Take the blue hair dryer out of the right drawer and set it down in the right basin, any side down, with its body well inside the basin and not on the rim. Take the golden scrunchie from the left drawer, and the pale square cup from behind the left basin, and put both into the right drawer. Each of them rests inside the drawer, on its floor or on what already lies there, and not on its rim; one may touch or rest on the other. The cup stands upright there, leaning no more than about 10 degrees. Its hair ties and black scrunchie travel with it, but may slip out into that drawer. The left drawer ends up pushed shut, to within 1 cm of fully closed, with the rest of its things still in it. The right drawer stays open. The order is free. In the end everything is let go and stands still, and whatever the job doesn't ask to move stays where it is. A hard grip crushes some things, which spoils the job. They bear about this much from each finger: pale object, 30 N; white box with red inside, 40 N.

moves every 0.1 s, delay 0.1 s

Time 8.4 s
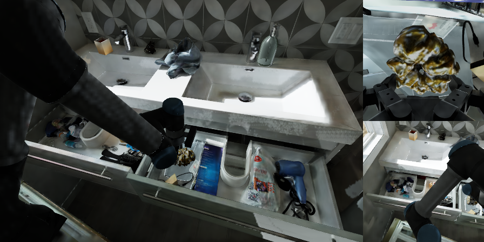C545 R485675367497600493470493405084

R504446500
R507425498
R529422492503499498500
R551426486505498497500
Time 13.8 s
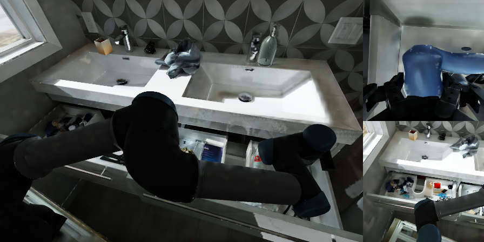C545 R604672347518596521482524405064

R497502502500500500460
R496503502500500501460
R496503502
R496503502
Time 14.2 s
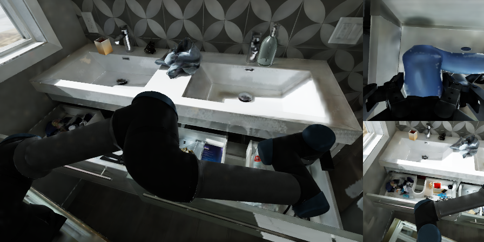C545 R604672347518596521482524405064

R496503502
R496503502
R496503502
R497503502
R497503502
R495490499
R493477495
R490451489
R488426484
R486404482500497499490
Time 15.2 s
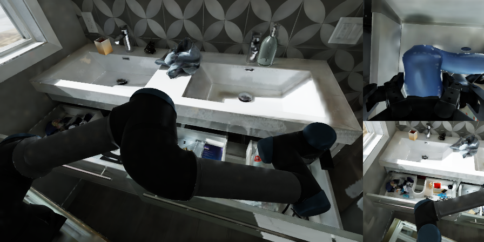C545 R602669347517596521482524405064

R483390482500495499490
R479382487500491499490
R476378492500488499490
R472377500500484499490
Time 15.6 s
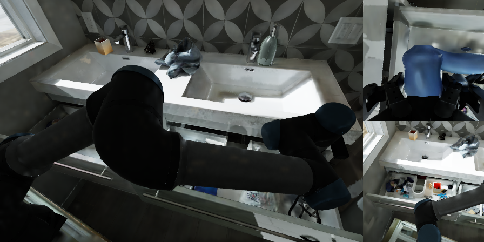C545 R598646343515596522485524404064

R469377505500482498490
R462385522501477498490
R456393536501473497490
R450415559502468497490
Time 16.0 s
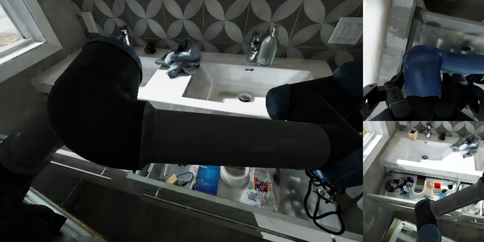C545 R591619345512596524499524403064

R445435576503465497490
R443456589503463496490
R442472598503462496490
R441482602503462496490
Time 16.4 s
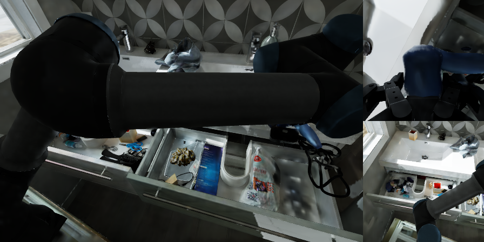C545 R579603361507596528526525407064

R441488605504462496490
R441490606504462496490
R441492606504462496490
R443499603503463496490
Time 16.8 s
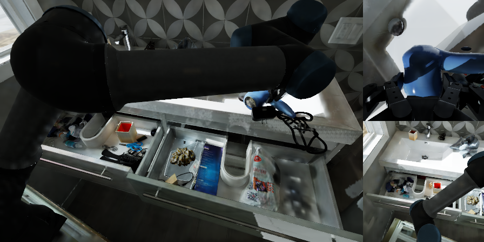C545 R565601386499595532554527421064

R446507601502464497490
R453524591501468498490
R459538582499471499490
R469552566497477500490
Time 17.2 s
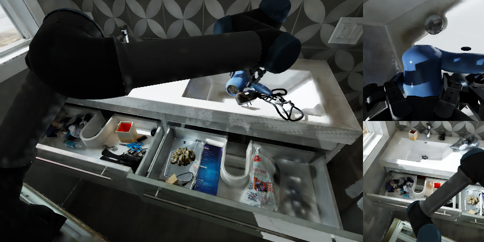C545 R552603410492594532576527440064

R476563553496482500490
R484569540495487501490
R490572531494491501490
R494563522495494501490
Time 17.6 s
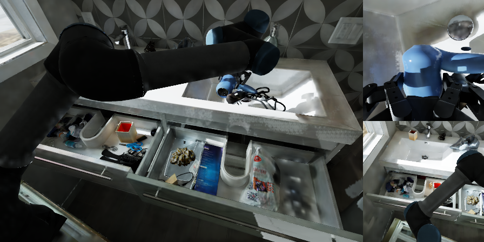C545 R545618424486595527584526453064

R497553516496496500490
R499541510498497500490
R500531506
R501520504
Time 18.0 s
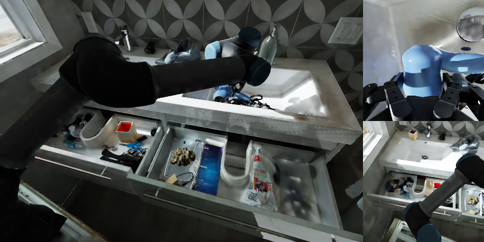C545 R544632428484596523586525455064

R502512502
R501506501500499499521
R501503501500500499521
R501501501500500499521
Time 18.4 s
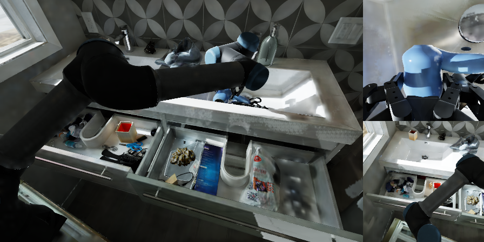C545 R544636429484596523586525456064

R501500501500500499521
R501499500500500500516
hold
hold
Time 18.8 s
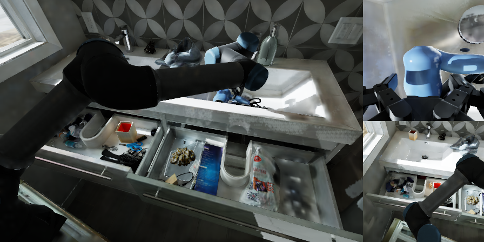C545 R544636429485596523586524456085

hold
hold
hold
hold
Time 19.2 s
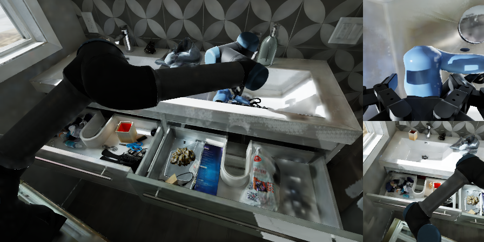C545 R544636429485596523586524456084

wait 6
R502486496
R505471493
R508443487
R512418482
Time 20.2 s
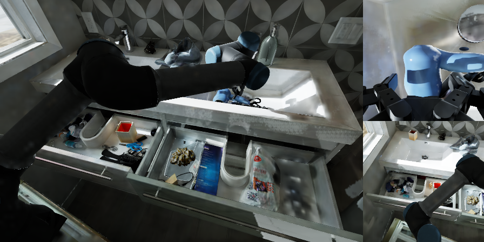C545 R544634428484596522586525456084

R498402475500499498500
R483394470
R452412469499499496494
R425432469499498495494
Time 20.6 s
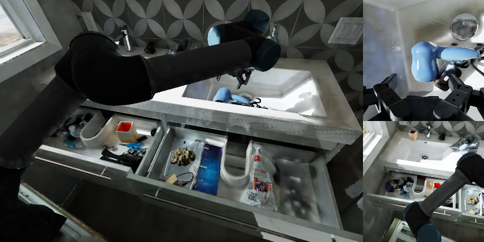C545 R545614423484596522586524456084

R403457471499498494490
R388475474499498494490
R380487476499498494491
R376494477499498494491
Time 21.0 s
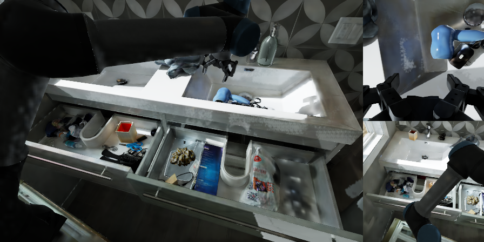C545 R525602416488597521588521457077

R374498477499498494491
R374499477499498494491
R374500477499498494491
R374500477498497494492
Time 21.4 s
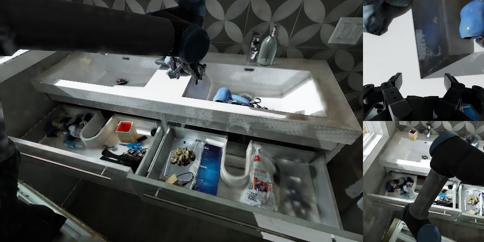C545 R496602411492598520589516458068

R375501477498497493491
R375501477498497493492
R375501476499498493491
R375502476499498494492
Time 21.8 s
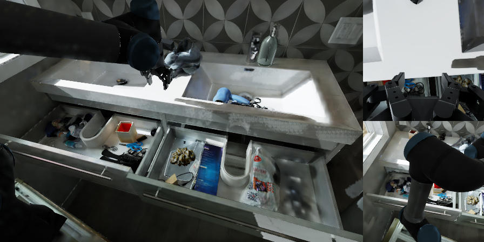C545 R466602405496598518591511460060

R376502474499498494491
R376503473499498494491
R377505470500497495490
R378506467500497495490
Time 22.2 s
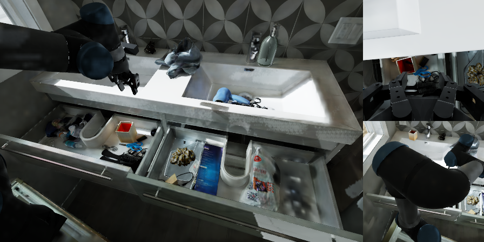C545 R437603400500598517592506461051

R380507464501497495488
R381508461501498496490
R382510457501498496488
R383511454501498496489
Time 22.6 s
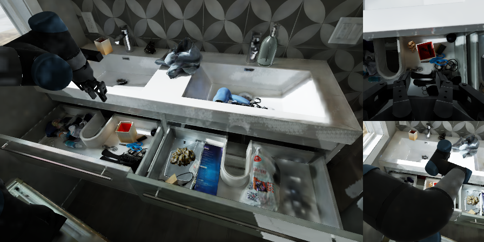C545 R408605392504598517593503464041

R385513451502498497488
R386514449502497497488
R388515445503497497487
R389516443503497498488
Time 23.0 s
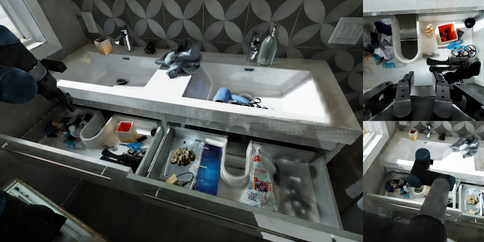C545 R380608381506598518594501465030

R391517440503497498486
R392517439503497498487
R393518438503497499486
R394519438504498499487
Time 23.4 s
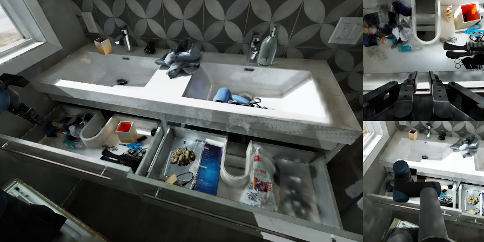C545 R353612368507598520595500468017

R400530443504498499487
R407541448503498499488
R427559462503498499492
R445573475502498499493
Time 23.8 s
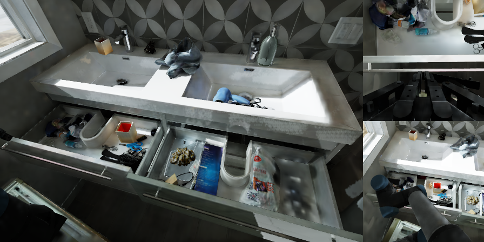C545 R329619355507597523595500469004

R466582490
R482586500
R493576505
R499565506
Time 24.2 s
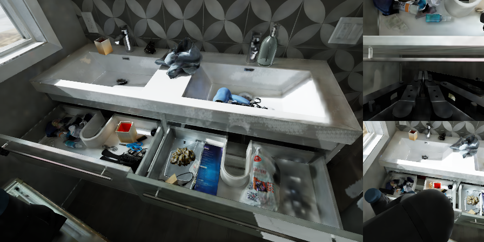C545 R318637352507597524596500470001

R501544504
R502528502
R502515501
R501507500
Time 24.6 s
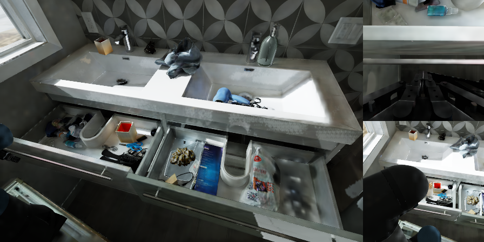C545 R318650353508597525596500471001

R501503500
hold
hold
hold
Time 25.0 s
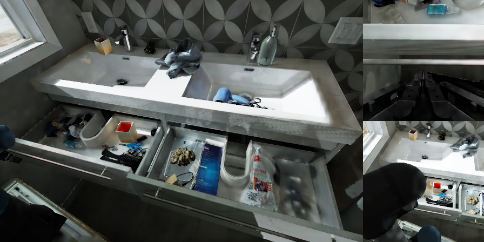C545 R318651353508597525596500471001

R502499504
R503499508
R504500513
R505500516
R505500520
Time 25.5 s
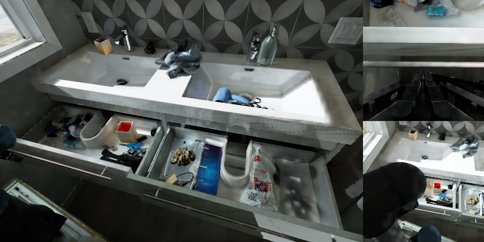C545 R319651355508597525596500471001

R506500523
R509499533502500500499
R512499543503500500499
R517499558504500499499
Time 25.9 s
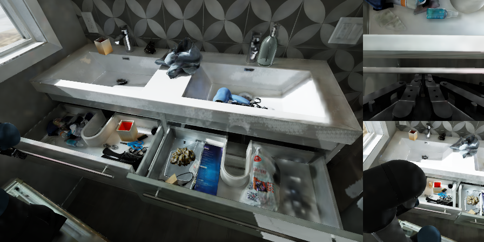C545 R321651360508597525596500471001

R520498569505501499499
R523498578506501498499
R525498583506501498499
R526498586507500498499
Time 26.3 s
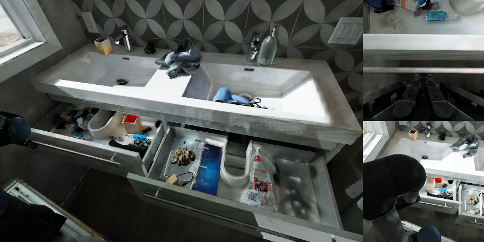C545 R325651374509596528596500470001

R526498588507500498499
R526498588507500498499
R527498589507500498499
R527497588507500498499
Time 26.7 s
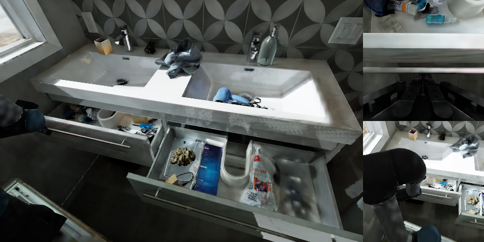C545 R331651394510594532596500470001

R527497588507500498499
R524497581506500499499
R522497574506500499499
R518497561505500499499
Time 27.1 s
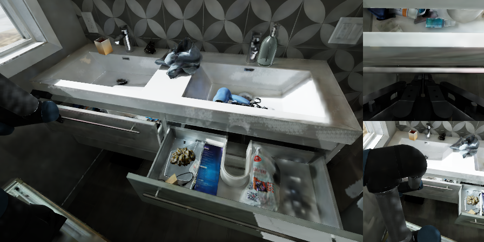C545 R338651414512592537596500471001

R515498549503500499499
R511498538
R509498530
R506498521
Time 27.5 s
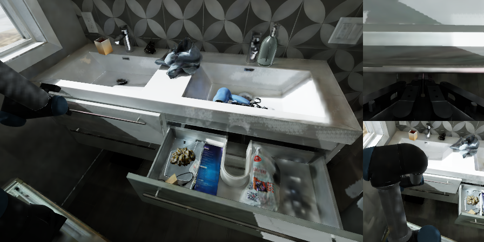C545 R341651426513591540596500471001

R504498514
R502498509
R501498505
R500498503
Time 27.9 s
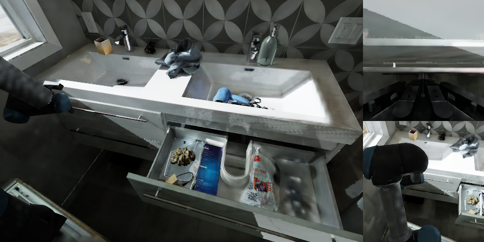C545 R343651430513591540596499471001

R500498502
hold
hold
hold
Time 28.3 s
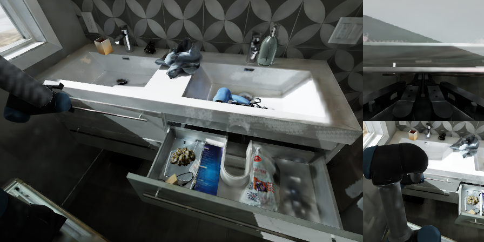C545 R343651431513591540596499471001

hold
R497501492
R495502485
R492494474
R489485465
R490458467500501501514
R491433472500501501508
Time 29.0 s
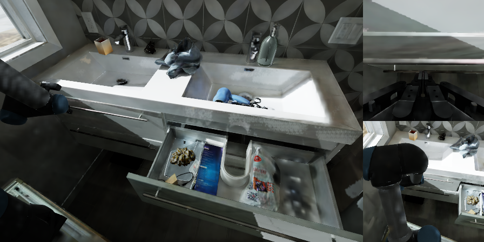C545 R341649426513591540595500470001

R495411485501502501519
R498397496501502501519
R505393515501503502516
R510393530501504503518
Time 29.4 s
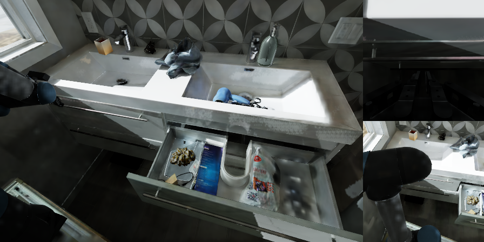C545 R340630423512590541595501469014

R518404552501505504513
R524414568502507505511
R529431584502508506505
R533445595502509506500
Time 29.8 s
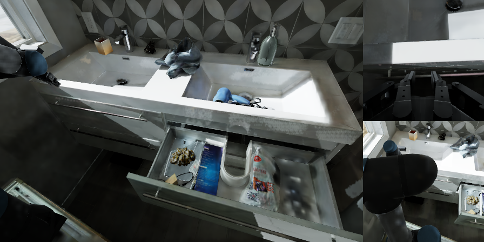C545 R344607434511590542594504465030

R536458602502510506500
R538467606502510506500
R539472609502510507500
R539475610502510507500
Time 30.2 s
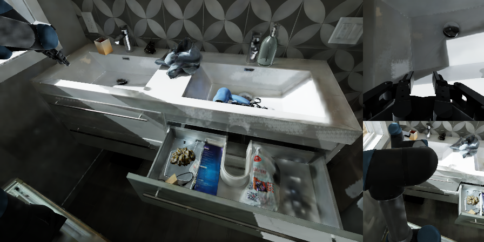C545 R352594458510589543590510458032

R539478611502510507500
R539479611502510507500
R539484611502509506500
R539488612502509506500
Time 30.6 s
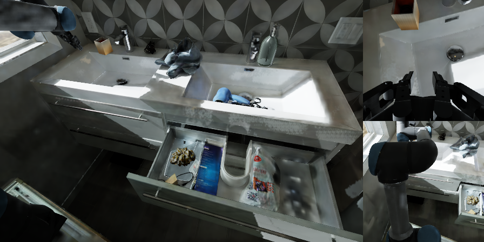C545 R361587485509589545586516451032

R537496610502508505500
R535504607501507505500
R529509589501505504500
R523512571500504503500
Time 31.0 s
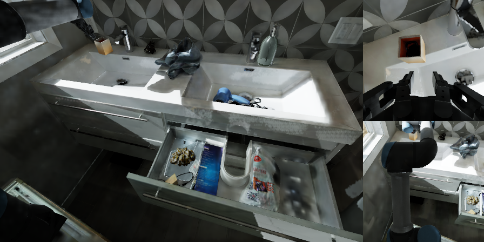C545 R370584512508588547582521446032

R515512546500503502500
R509511527
R505509514
R502508506
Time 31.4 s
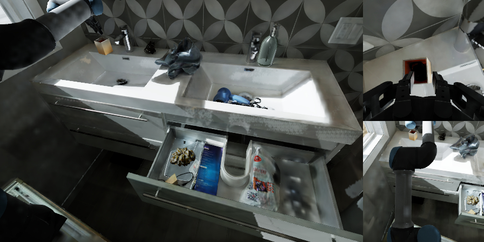C545 R375585526508588547580523444032

R501507502
R500507500
R500505499
R500503499
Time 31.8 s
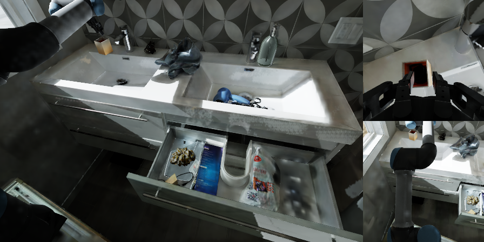C545 R375586527508588547580523444032

hold
hold
hold
hold
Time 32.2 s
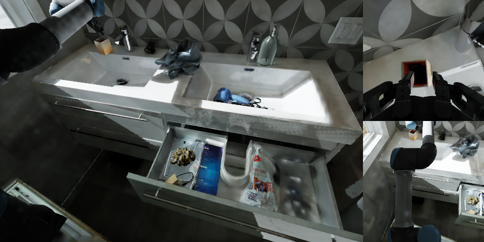C545 R375587527508588546579523444032

R500498500
R500497500
R500496500
R500496500
R502505502502498499500
R504514505503496498500
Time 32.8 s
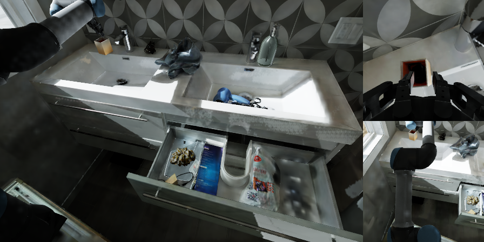C545 R375587527508588546579522444032

R506524507504495498500
R507532509504495497500
R507534510503496498500
R506536510502498498500
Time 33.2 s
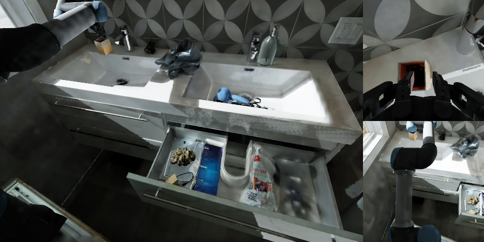C545 R376592529508587549582523447032

R505534508
R504532507
R503525505
R502520503
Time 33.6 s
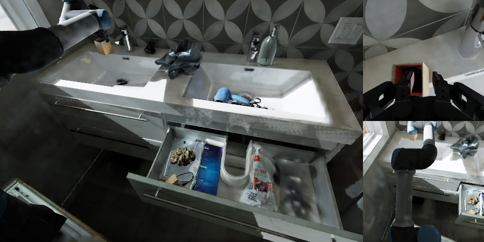C545 R377598531508586551583523449032

R501515502499500500475
R501512501499500500475
R500510500499500500475
R500509500
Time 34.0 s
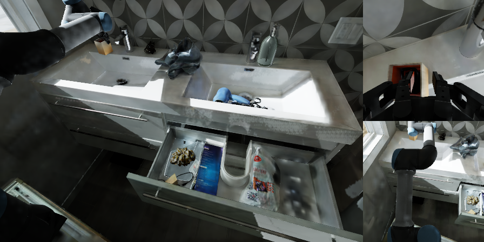C545 R378600531508586551583523449025

R500508500499500500488
R500506500
R498504501
R495502503
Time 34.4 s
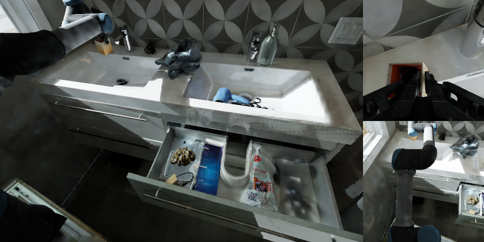C545 R378601531508586551583523449007

R492497504
R489492506
R488485505
R488478504499500499500
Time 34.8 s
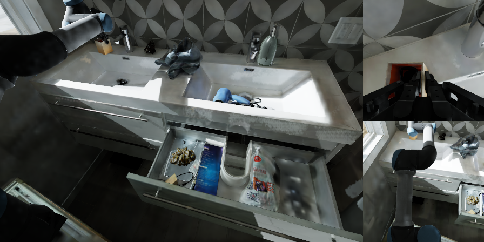C545 R377601532508586550583522448007

R490474502
R492473499499500498500
R493477498
R494480497
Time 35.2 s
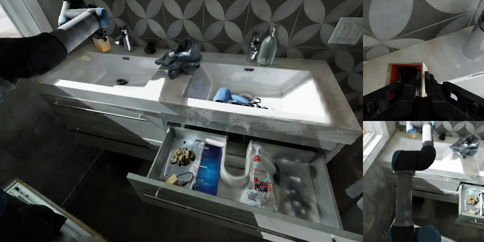C545 R376597533509587549583521448007

R494485497
R495488498
R495489498
R496489499
